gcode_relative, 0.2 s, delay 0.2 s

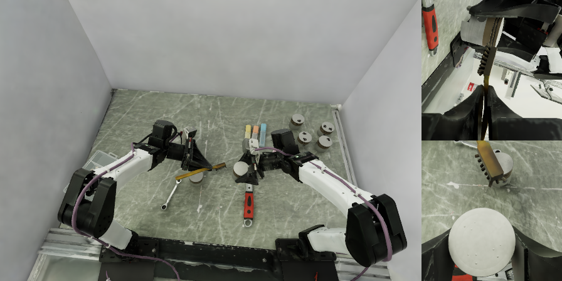R 236 -73 141, 1 93 -37, 100 -2 -4, 55. L 241 31 182, -7 -96 -27, 18 -27 94, 6. Camera -109 26 901, 53 0 -85, -1 -100 0

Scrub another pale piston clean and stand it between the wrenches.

T1 G91 G1 X-16.4 Y47.0 Z3.8 A0.8 B-0.7 C-2.0 S14.5
T2 G91 G1 X10.0 Y22.6 Z10.1 A-0.4 B-1.0 C3.7 S0.0
